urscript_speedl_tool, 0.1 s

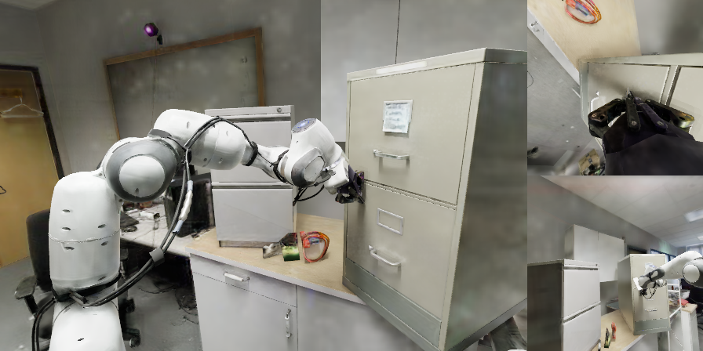R 296 307 824, 57 75 34, 65 -66 37, 0. Camera 681, -1 25 97, 100 5 0

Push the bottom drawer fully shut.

speedl(in_tool([0.000, 0.000, 0.000, 0.00, 0.00, 0.00]), a=5)
rq_move(255)
